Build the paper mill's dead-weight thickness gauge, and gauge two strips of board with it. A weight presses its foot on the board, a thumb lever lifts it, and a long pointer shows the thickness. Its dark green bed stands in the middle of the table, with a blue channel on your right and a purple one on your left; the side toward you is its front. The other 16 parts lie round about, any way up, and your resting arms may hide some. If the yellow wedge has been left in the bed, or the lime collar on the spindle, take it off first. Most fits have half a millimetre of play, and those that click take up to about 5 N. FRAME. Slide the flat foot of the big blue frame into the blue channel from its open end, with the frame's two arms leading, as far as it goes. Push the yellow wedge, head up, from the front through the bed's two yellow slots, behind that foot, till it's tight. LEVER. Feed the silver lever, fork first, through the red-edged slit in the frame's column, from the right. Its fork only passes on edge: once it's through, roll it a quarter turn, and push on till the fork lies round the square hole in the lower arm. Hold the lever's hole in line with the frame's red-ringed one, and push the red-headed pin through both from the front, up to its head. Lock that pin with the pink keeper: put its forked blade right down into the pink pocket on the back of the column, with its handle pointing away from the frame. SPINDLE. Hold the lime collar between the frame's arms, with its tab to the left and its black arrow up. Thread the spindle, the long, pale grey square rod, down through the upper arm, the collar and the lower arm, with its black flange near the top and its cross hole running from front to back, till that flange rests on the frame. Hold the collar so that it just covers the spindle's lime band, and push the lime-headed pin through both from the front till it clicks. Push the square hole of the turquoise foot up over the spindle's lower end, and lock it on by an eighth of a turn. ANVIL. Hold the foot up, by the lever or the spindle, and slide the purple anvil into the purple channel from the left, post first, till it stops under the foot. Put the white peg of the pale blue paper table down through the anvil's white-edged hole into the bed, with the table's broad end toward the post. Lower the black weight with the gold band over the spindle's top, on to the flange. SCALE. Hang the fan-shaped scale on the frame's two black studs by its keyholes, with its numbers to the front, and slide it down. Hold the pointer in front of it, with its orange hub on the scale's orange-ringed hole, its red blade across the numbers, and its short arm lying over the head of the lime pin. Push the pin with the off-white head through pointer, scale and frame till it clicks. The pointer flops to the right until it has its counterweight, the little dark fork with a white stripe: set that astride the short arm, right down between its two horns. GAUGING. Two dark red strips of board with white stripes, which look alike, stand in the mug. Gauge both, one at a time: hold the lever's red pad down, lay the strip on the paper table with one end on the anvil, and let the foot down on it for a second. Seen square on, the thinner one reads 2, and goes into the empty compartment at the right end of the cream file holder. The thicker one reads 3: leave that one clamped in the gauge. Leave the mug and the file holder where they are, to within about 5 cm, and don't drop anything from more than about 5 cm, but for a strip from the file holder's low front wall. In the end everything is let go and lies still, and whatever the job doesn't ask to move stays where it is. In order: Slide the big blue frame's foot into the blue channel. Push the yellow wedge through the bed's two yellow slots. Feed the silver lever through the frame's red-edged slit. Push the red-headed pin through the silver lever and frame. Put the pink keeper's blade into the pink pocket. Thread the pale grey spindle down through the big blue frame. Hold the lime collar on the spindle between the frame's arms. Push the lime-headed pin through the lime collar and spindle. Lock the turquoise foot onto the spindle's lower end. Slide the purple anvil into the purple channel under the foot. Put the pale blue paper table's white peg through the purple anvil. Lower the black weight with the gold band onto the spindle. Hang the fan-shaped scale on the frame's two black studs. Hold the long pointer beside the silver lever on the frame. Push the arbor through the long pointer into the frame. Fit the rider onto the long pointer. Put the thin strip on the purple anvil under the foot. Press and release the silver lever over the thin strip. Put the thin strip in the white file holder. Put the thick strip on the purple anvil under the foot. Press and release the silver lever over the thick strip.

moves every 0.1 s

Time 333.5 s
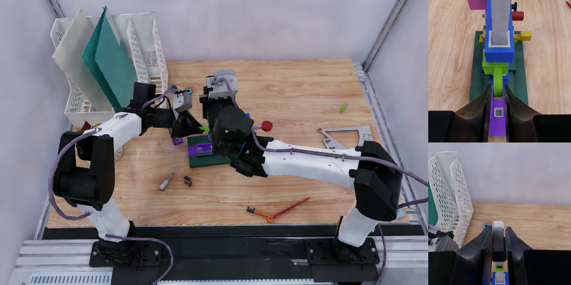C558 R500649389492490599600504508012 L494695386595527513513501401010

R498507502
R498507502
R498507502
R497507502
R498506502
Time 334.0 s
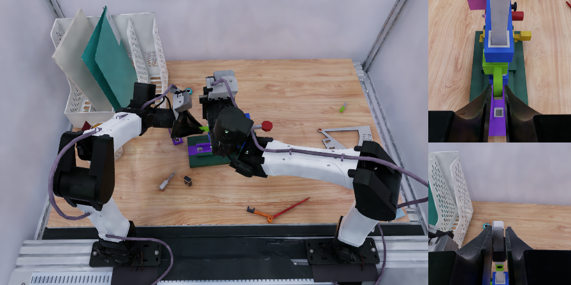C558 R500650389492490599600503508012 L494695386595527513513501401010

R498505501
R499503501
hold
hold
